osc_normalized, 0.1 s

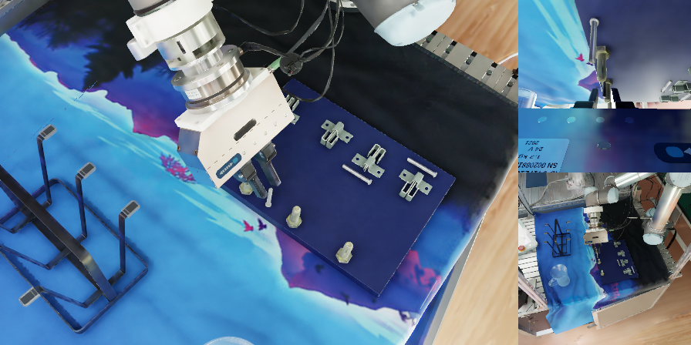R 414 186 67, 0 64 -77, -100 0 0, 18. Camera 704 390 725, -39 -30 -87, -68 73 5

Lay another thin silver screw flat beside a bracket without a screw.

[0.002, 0.000, -0.012, 0.000, 0.000, 0.000, 0.64]
